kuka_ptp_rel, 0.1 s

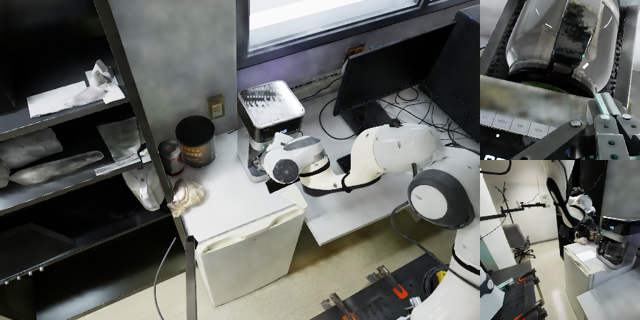R joints -15 31 28 -110 -96 149 88, 729 105 245, 68 -24 -69, 10 97 -24, 0. Camera 78 532 1267, 53 -26 -81, -44 -90 0

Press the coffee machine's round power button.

PTP_REL {A1 0.02, A2 0.23, A3 -0.02, A4 0.36, A5 0.15, A6 -0.01, A7 -0.28}
GRIP(0.0)
